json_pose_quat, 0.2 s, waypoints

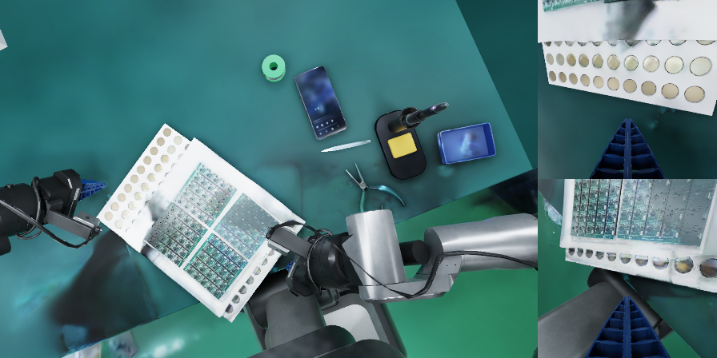R 105 -36 63, -10 54 -83, 56 -67 -50, 0. L 445 304 65, 8 -37 -93, -53 77 -35, 0. Camera 280 -117 741, 4 7 -100, -39 -92 -8
{"right": {"position": [0.105, -0.036, 0.063], "rotation": [0.285, -0.912, -0.293, -0.039], "gripper": 0.000}, "left": {"position": [0.445, 0.304, 0.065], "rotation": [0.016, 0.280, -0.940, 0.193], "gripper": 0.000}}

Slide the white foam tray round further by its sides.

{"right": {"position": [0.109, -0.035, 0.041]}, "left": {"position": [0.450, 0.304, 0.041], "rotation": [0.019, 0.282, -0.940, 0.193]}}
